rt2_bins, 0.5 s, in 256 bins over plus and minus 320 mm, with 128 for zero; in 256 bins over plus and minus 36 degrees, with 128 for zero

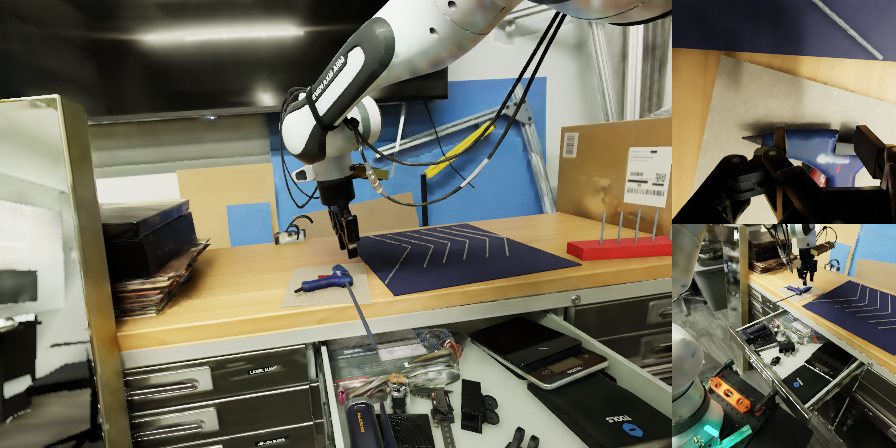R 729 112 72, 3 -15 -99, -100 6 -4, 51. Camera 73 357 298, 92 -31 -23, -33 -94 -7

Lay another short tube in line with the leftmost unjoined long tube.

0 122 44 133 59 114 131 102
